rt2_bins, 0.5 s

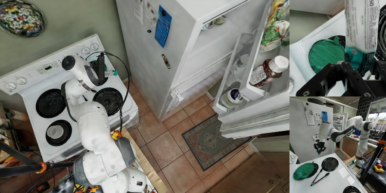R 623 -204 216, 24 -27 -93, -76 55 -35, 35. Camera 50 -181 1073, 28 -20 -94, -59 -81 0

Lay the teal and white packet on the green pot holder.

0 172 143 107 132 132 156 255
